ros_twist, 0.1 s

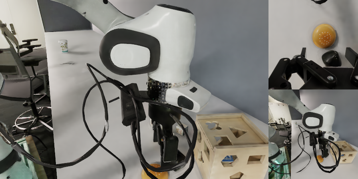R 363 -322 97, -4 2 -100, 50 87 0, 82. Camera 110 -574 458, 52 73 -45, 81 -59 -4

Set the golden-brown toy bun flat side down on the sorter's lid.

twist: {linear: {x: -0.002, y: -0.001, z: -0.024}, angular: {x: 0.01, y: -0.02, z: -0.04}}
gripper: {position: 0.081}
